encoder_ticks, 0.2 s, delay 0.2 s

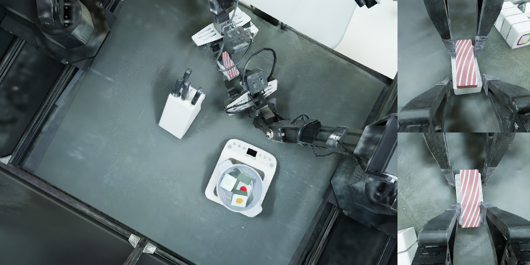R joints 30 21 20 -47 44 98, -127 -40 36, 33 45 -83, 82 -57 2, 24. L joints 1 28 39 -136 45 162, -102 -2 20, -49 -75 -44, -84 55 0, 36. Camera 148 22 784, -7 -4 -100, -47 88 0
2387,2284,2277,1512,2550,3167,24,2057,2368,2493,498,2565,3897,36

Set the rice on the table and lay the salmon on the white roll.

2402,2218,2286,1551,2541,3053,10,2057,2365,2493,502,2566,3894,22
